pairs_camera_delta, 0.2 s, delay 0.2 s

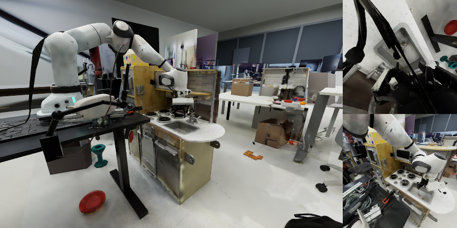R 60 24 1015, 0 88 48, -100 4 -6, 70. Camera 404, 0 -96 -29

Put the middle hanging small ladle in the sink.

position x=-15 y=-13 z=-4 rotation rx=+0.7 ry=-1.5 rz=+0.8 grip=+18
